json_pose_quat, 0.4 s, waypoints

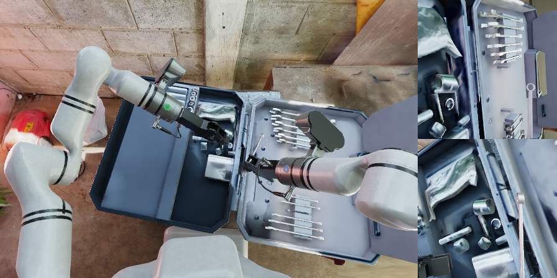R 276 -105 133, 23 40 -89, -42 -78 -46, 3. L 343 -40 151, -27 -80 -54, -16 -52 84, 17. Camera 152 0 705, 33 -1 -94, 1 -100 1
{"right": {"position": [0.276, -0.105, 0.133], "rotation": [0.227, -0.942, 0.239, -0.067], "gripper": 0.003}, "left": {"position": [0.343, -0.040, 0.151], "rotation": [0.473, 0.867, -0.138, -0.080], "gripper": 0.017}}

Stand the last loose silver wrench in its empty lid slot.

{"right": {"position": [0.249, -0.138, 0.122], "rotation": [0.159, -0.895, 0.413, -0.046], "gripper": 0.000}, "left": {"position": [0.343, 0.079, 0.146], "rotation": [0.351, 0.935, -0.048, -0.027]}}
